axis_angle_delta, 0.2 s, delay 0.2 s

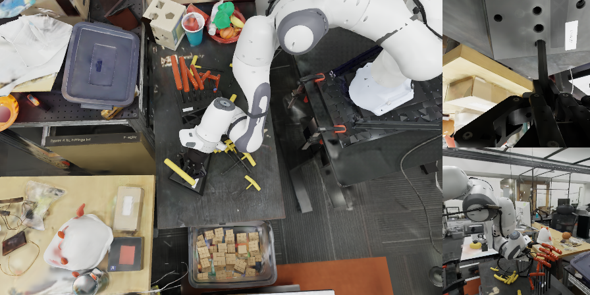R 713 96 103, 57 42 -71, -59 81 0, 10. Camera 646 347 1272, -8 -27 -96, -96 28 0

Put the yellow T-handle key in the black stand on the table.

position: -0.9 -0.3 4.0; rotation: 0.49 0.34 -0.80 0.4; gripper: 0.0
